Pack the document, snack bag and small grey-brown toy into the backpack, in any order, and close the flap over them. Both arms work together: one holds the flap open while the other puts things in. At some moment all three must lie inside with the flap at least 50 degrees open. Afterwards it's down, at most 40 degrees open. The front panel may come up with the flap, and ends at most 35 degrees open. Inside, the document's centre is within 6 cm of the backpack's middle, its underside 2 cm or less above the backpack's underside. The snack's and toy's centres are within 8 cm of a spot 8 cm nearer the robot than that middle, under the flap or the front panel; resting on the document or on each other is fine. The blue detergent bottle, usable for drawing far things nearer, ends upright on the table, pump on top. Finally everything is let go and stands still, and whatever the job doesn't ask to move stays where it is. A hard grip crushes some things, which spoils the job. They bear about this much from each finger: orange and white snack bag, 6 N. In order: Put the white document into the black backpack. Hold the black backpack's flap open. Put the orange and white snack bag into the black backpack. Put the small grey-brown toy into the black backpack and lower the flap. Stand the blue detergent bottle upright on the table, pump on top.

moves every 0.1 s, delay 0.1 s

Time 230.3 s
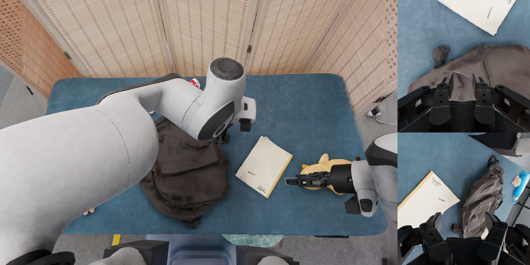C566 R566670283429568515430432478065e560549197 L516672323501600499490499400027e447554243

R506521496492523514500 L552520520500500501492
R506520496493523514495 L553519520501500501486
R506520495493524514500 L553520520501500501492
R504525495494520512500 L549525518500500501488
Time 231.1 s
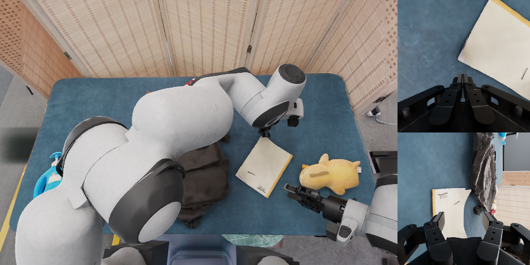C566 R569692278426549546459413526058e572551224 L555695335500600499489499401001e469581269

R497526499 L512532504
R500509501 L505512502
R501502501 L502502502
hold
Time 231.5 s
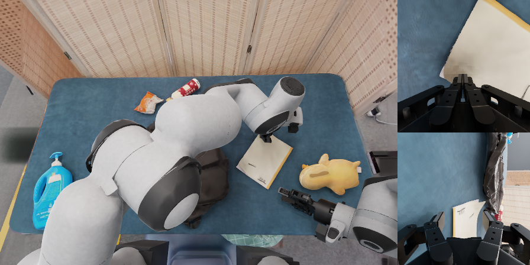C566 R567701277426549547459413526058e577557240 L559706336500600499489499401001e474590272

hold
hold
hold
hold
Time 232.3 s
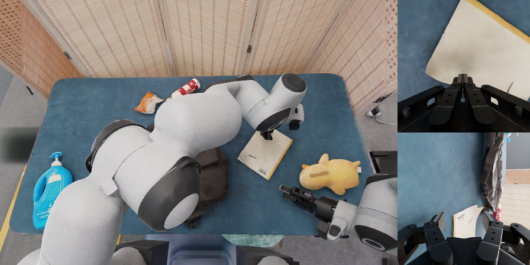C566 R569699280427548548460412526058e576556238 L560703339499600500490500401001e474591273

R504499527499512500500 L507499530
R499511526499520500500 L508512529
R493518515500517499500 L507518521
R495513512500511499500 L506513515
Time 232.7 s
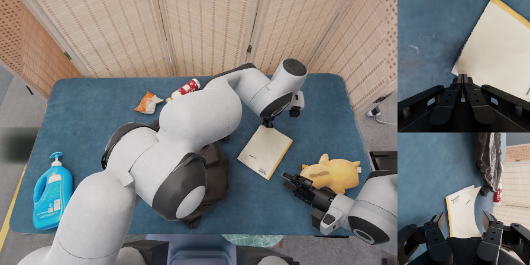C566 R570699290437548561466412534058e574555237 L562704351499600500490500401001e477599276

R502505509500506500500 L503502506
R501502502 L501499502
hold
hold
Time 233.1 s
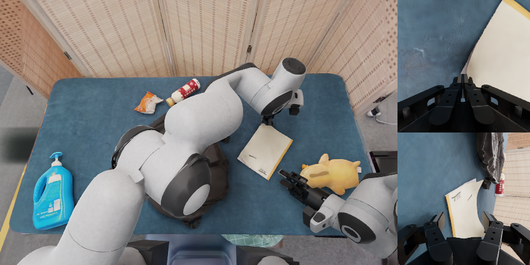C566 R569701292442548566468412536058e574556240 L563705353499600500490500401001e478605277

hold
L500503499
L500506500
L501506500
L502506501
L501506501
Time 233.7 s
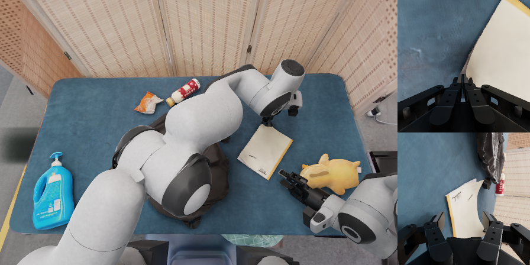C566 R569701292442548566468412536058e574556240 L562707353499600500490499401001e478605277

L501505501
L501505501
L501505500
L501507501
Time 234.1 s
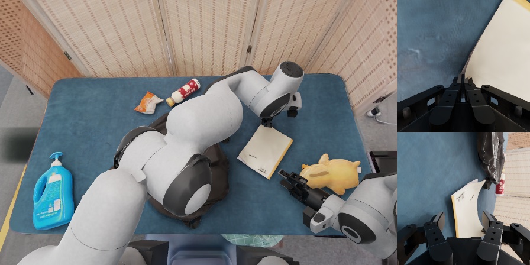C566 R569701292442548566468412536058e574556240 L562709353499600500490499401001e479606278

L501508501
L501508500
L501509500
L500500500
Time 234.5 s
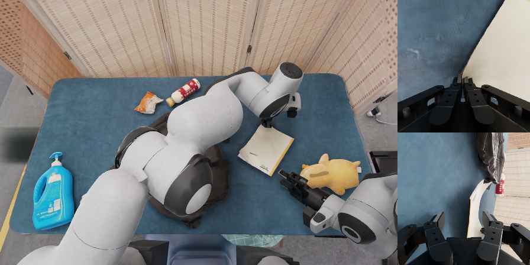C566 R569701292442548566468412536058e574557241 L562710353499600500490500401001e479607278

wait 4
R496502505
R492504509
R486507516
R482510520
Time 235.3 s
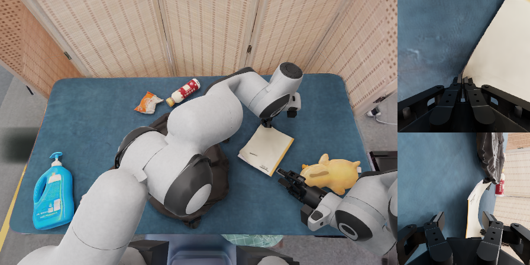C566 R567702294441548565469412536058e573557243 L562710353499600500490500401001e479607278

R485509518500500499460
R490507513500500499460
R498502505500501499460
R500500501500501499460
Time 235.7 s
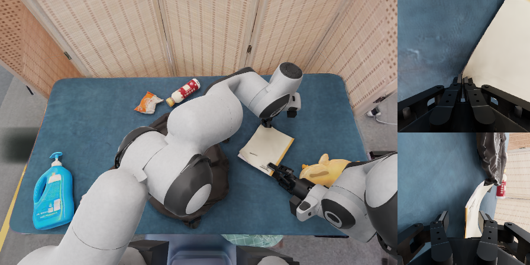C566 R562705301441548565468412536046e571559248 L562710353499600500490500401001e479607278

R500500499500501500463
R500500500500500500472
R500500500500500500481 L498489501
R500500500500500499488 L496479502
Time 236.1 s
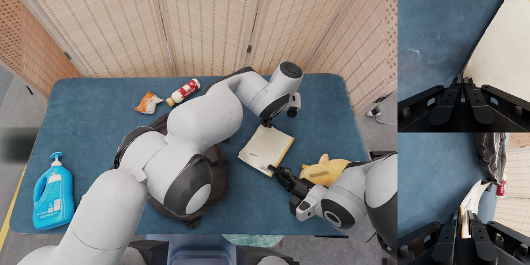C566 R562705301441548566468412536011e571559248 L562709353499600500490500401001e478606278

R502495498500501501491 L491462502498499500499
R503490496502501503491 L486447503497499499499
R504473494507500507491 L472451498491496496514
R505460493511499510492 L461465492486493494508
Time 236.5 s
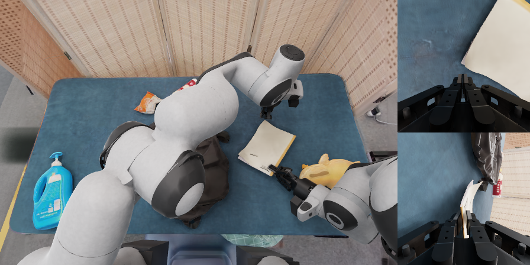C566 R562701301440543567471410532007e571558245 L558693354501600496492496400002e473597277

R500458494510496511495 L450477489481491492515
R492459499510492511500 L450475488480490491506
R480464507507486509500 L451472485480490491516
R476466510506483508496 L451473486481490492509
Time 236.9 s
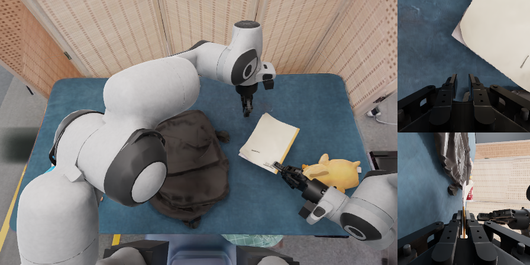C566 R560684300429523566483403516005e574555238 L537682350515594470504469405020e458585279

R474470511504480506496 L451474486480491491516
R474475510504479506496 L451474486480491491509
R476483508502478505496 L451477486480490491513
R476489507501477505496 L451480485480490491507
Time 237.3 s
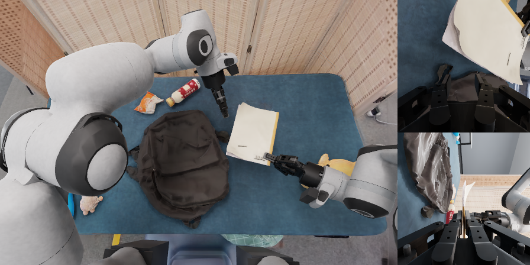C566 R550673303413513547488401506005e572555238 L518673345530581450512445417037e444579279

R478495507500476503496 L451486483479490490510
R479496507499476503496 L449491483479489490505
R479498506499475502496 L448496482479489491500
R478498505499475502496 L449499481479489491500
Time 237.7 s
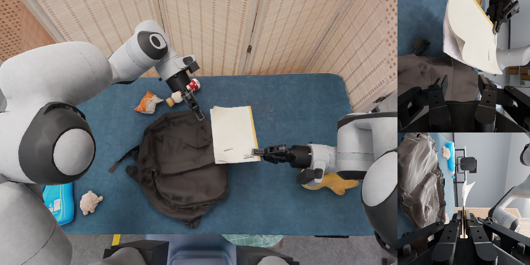C566 R538670306401508509492400502005e570561251 L493667338552554434515418445047e428578279

R479498506499475502496 L449500482478490490500
R480498507500475503496 L448501483478489490500
R480498507500475503496 L447501483479489490500
R480498507499475502496 L448500483479489490500
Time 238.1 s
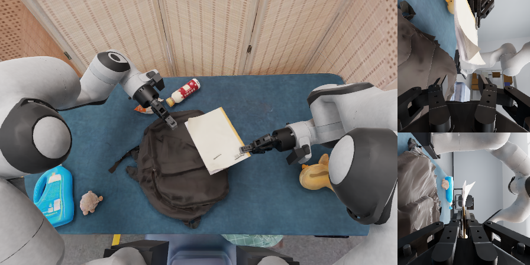C566 R529669307404505472495400500005e567569262 L471668329569523432509403477047e415582280

R479497506499475502496 L465498482483492492500
R480497507499475502496 L481499482487494494500
R481499507499475502496 L505498485494499498500
R482499507499476502496 L514497488
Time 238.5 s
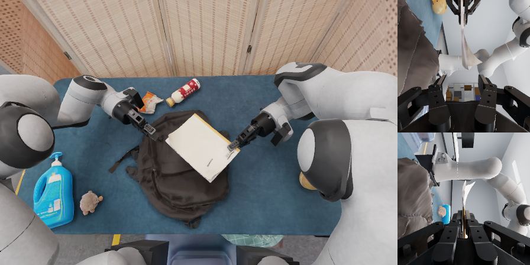C566 R519669309421502439498400500005e563579273 L457669322579499438500400501047e405586280

R487498506500482502496 L511497495
R493498505500489501496 L503497498
R500497503499496501496 L497499501
R502497501 L498499501
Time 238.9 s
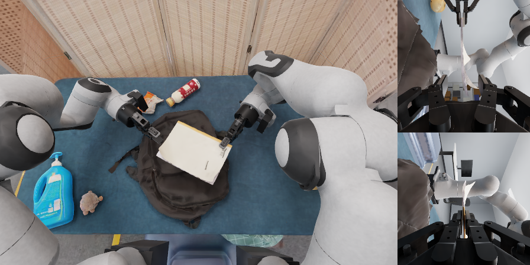C566 R514669311437500422500400500005e558588279 L461668319578499438500400501047e406584279

hold
hold
hold
hold
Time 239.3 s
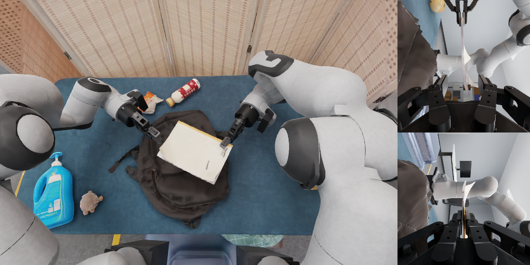C566 R514669311438499422500400501005e558589280 L461668319578499438500400501047e406584279

hold
hold
hold
hold
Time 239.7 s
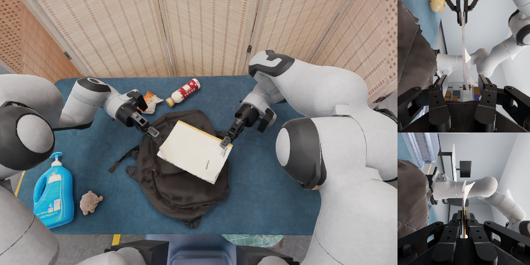C566 R514668311438499422501400501005e559589280 L460668319578499437500400501047e406584279

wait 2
L503500497
L507500495
L515500489
L521500486
L519499487501500501460
L512500492501500501460
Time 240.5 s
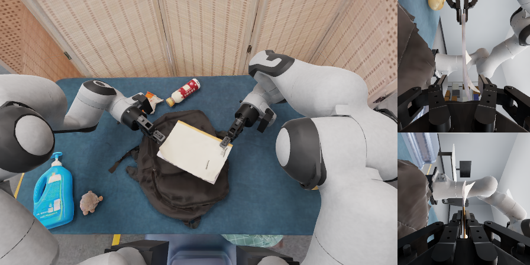C566 R514668311438499422501400501005e559589280 L465668316577499437500400501047e408582278

L504499498501499500460
L501500499500499499466
L500500499500499500476
L501500500500499500486
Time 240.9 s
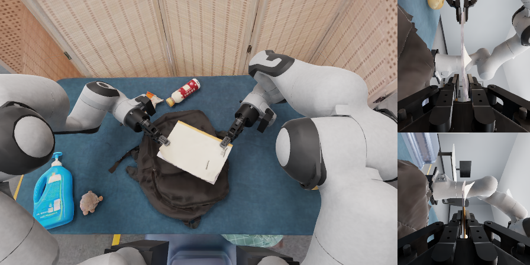C566 R514668311438499422500400501005e559589280 L468668314577499437500400501011e409580278

L501501500501499500492
L501501500501499500492
L501500500501499500492
hold
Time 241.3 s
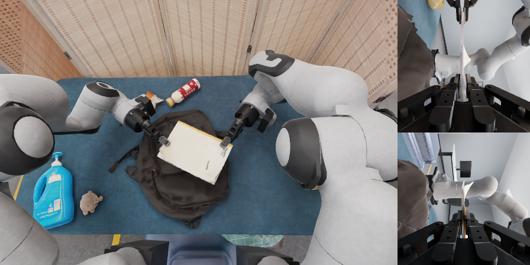C566 R514668311438499422500400501005e559589280 L468668314577500437500400501008e409580277

hold
hold
hold
R499500500500500500540
R499500500500500500540
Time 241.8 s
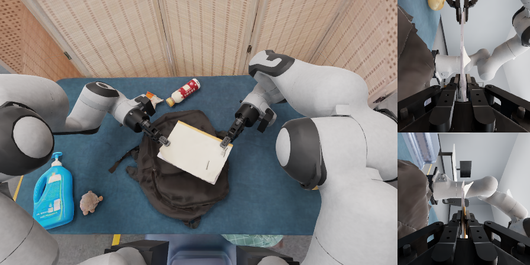C566 R514668311438499422501400500006e559589280 L468668314578500437500400500008e410580277

R499500500500500499540
R501503500501500499534 L499499498499501500493
R501502500501500499526 L498499499499501500493
R501501500501500499517 L498499500499501500493
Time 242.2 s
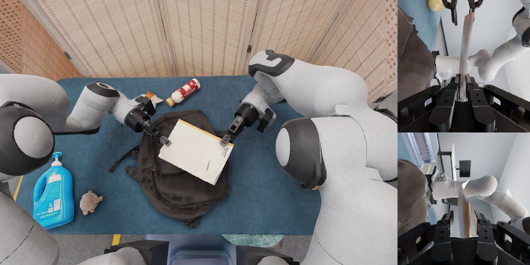C566 R514668311437499422501400501036e559589280 L469668314578500438500400500007e410580277

R501500500500500500509
hold
hold
hold
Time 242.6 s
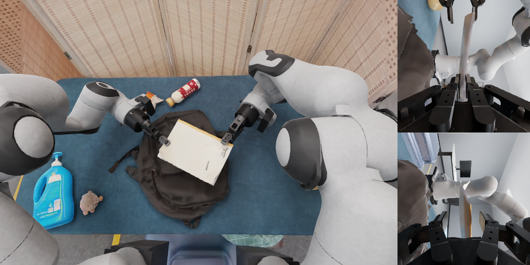C566 R514668311437499422500400501049e559589280 L468668314578500437500400501007e410580277

hold
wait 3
R501500501
R502500503
R511501513
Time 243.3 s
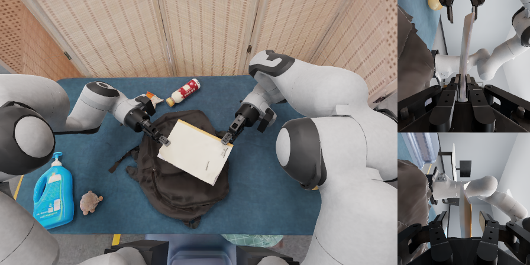C566 R515668311437499422500400501049e559589280 L468668314578500437500400501007e410580277

R519501523500501499500 L500500500
R522505511498509494500 L491500496500499501493
R518508493495516489500 L482500493499498502493
R510511470494524486500 L463498485498495504493
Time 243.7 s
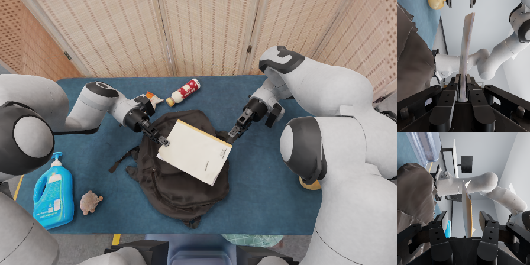C566 R522670317431501427495400503049e562590280 L467668313578500437501400501007e409579276

R505513463494527483500 L452497480497493506493
R505514459494529482500 L446497477497493507493
R506514459494528482500 L447498477497493506493
R506515462494528482500 L449499478497494506493
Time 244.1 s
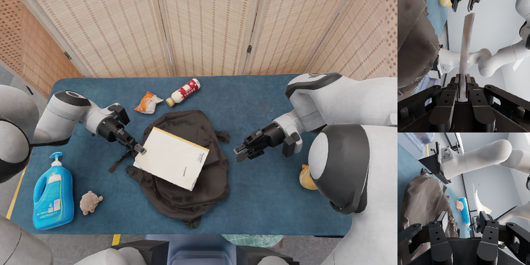C566 R527676302411515458475405519049e564570263 L446668306583504445509401507007e404574269

R506515462494527482500 L448498478497493506493
R505517464494525484500 L447497478497493506493
R504519467494523485500 L447497478497493506493
R496529477496515490500 L448498478497494506493
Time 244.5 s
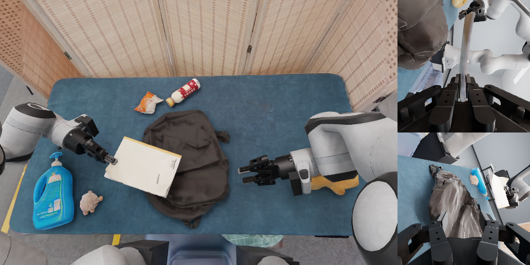C566 R530683287407536491464416540049e563556243 L423667297588509454517402513007e399570262

R489535484499507495500 L448498479497494506493
R488533494 L447497480497494507493
R492527498 L447497480497493507493
R497510501 L460497484497495505493
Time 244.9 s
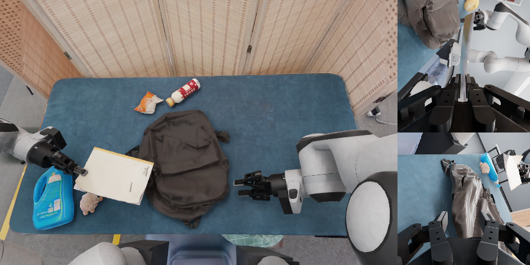C566 R527696281409542499463419546049e562556244 L400667288591516462525405520007e393569257

R499502500 L472497489498497503493
L490500497
L497500500
hold
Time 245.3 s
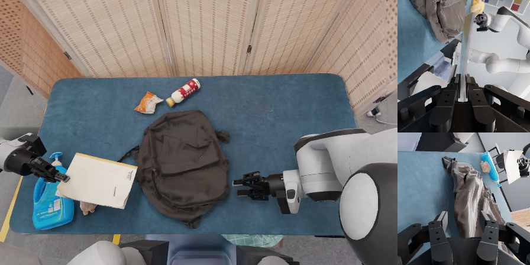C566 R527697281409542500463419545049e562558247 L390666284592519465528407524007e391569254

hold
hold
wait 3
R494503500
R489506500
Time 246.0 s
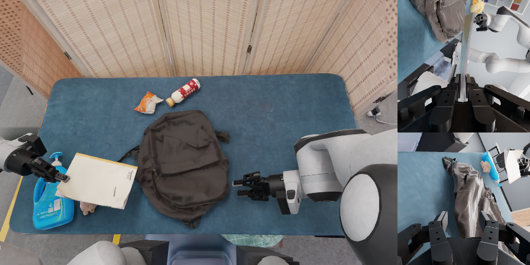C566 R526697281409542500463419546049e562558247 L390666284592519465528407524007e391570255

R479510500
R474513501
R477506503495504505500
R485498506491508509500
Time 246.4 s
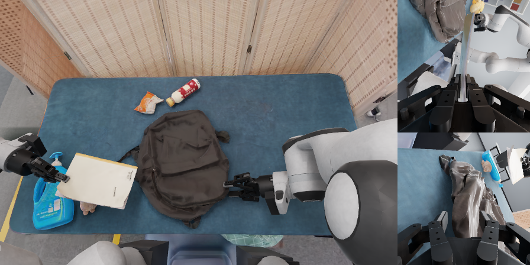C566 R518700281409541500464420548049e559559250 L390666284592519465528407524007e391569254

R497486512487513514500
R501479515483516517500
R502477517482517519500
R502480518482516519500
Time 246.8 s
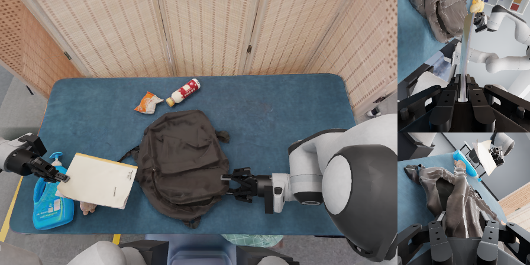C566 R515694285403522512492429570049e562563255 L390666284592519465528407524007e391569254

R500483520482516519500
R500484523481516518500
R500488525481516518500
R501489525482517518500
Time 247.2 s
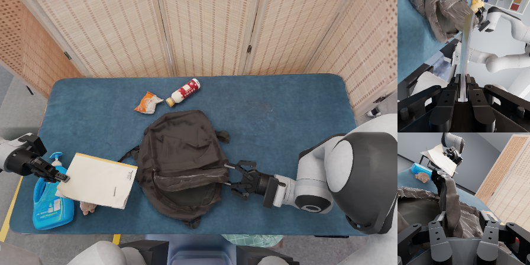C566 R515687294406502533528454584049e566567260 L390666284592519465528407524007e391569254

R501493526482517518500
R500495527482517518500
R500496523486513514460
R500498516491509510460
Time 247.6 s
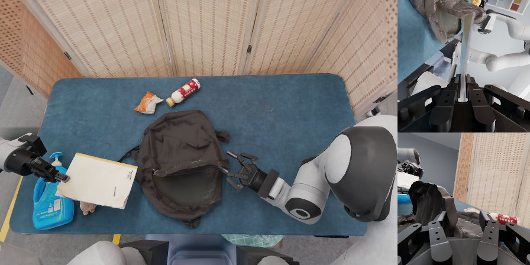C566 R516684304416492553554486583049e568570263 L390666284592519465528407524007e391569254

R501498507496505505460
R502499503499502502463
R501494502498500500472
R501488506497500500481
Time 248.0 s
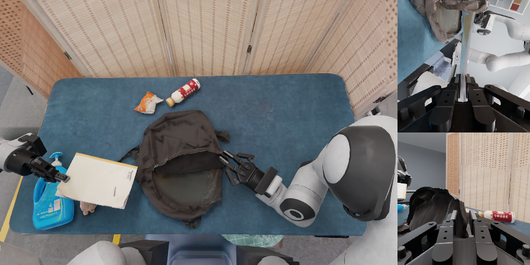C566 R516683308421490561561498579015e567569262 L390666284592519465528407524007e391569254

R500474510494501499489
R498466513491501498491
R497461515492501498491
R496463516494500498491
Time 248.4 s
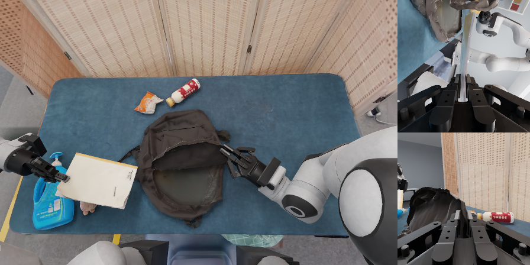C566 R515675311422496562562504579010e563559250 L390666284592519465528407524007e391569254

R497470518494500499491
R497471520494500499491
R497476517496500499491
R498484512497500500491
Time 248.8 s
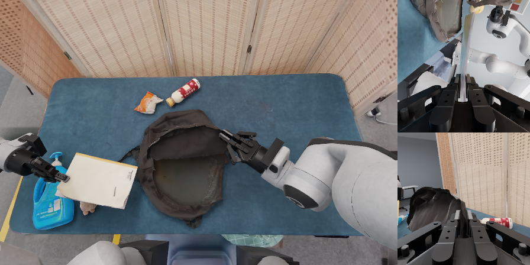C566 R514659319422503562562510578010e557550227 L390666284592519465528407524007e391569254

R499496505
R500499502
hold
hold
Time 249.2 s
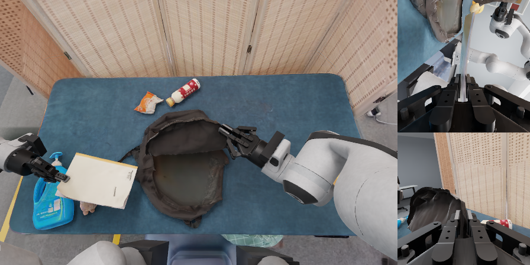C566 R514656321422505562562512578010e556549223 L390666284592519465528407524007e391569254

L512503500
L523506500
L543512499499500502493
L553514499498499503493
L559515499498499502493
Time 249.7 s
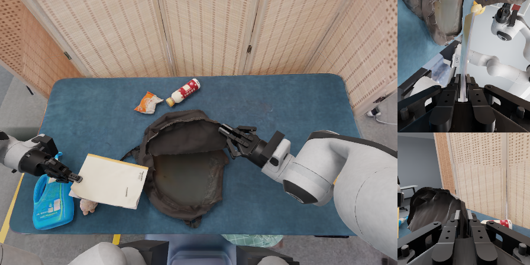C566 R514656322422505562562512578010e556549223 L402669284592520465529408525007e395566254

L558514499499499502493
L555515500499499502493
L556514499499499503493
L556515499
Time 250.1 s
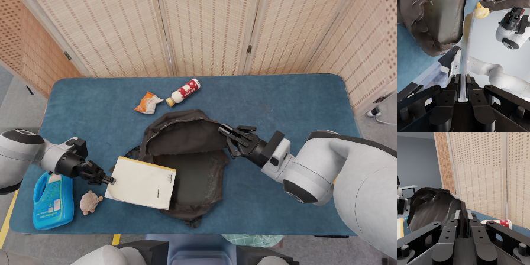C566 R514656322422504562562512578010e556549224 L427675283591522466532409527007e404562253

L556515500499500502493
L549517504500498502493
L542518508503496502493
L530520513507493501493
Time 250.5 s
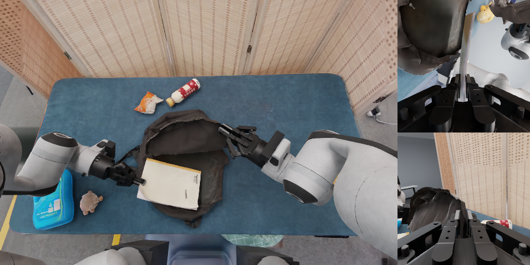C566 R514656322422504562562512578010e556549224 L449682284591524467534410528007e411560255

L523521516509492500493
L514521520510491499493
L511519521511491499493
L506515518512493501493
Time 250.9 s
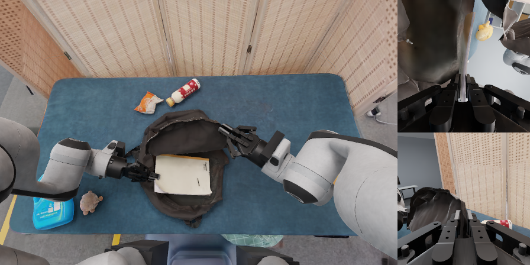C566 R514656322421504562562512578010e556549224 L457690291594528482531407520007e412562257

L505512514513496503493
L503508508513499507514
L503507504512500511512
L501507500509500517523
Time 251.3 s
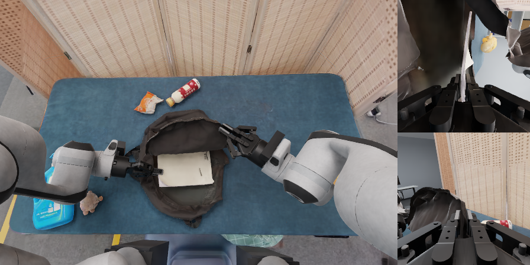C566 R514656322422504562562512578010e556549224 L458696296593537493537407505012e414561257

L500510499506499520513
L498513499503498524520
L498513500501497525513
L496509499500498521514
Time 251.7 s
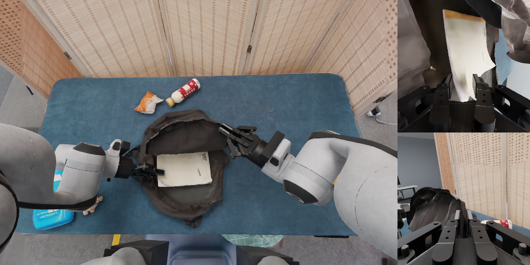C566 R514656322422504562562512578010e556549224 L457700296576565498565424499033e423554246

L494505499500499516507
L491502500500500508500
L493499500500500504500
L497498499
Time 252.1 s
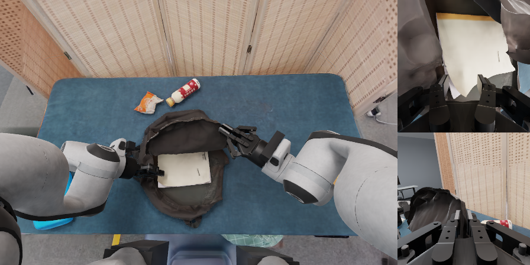C566 R514656322422504562562512578010e556549224 L455702296562578500578438500044e429551240

hold
hold
hold
hold
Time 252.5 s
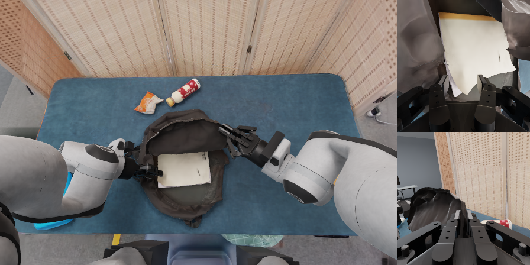C566 R514656322422504562562512578010e556549224 L454702295561579500579439501044e429551239

hold
hold
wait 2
L491493500500500502500
L482486499500500504500
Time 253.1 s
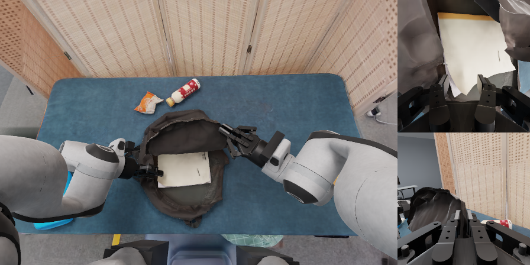C566 R514656322422504562562512578010e556549224 L454702296561579500579439501044e430551237

L466471497500499507500
L459463494500498509500
L458465502501500510540
L464472509501503511540
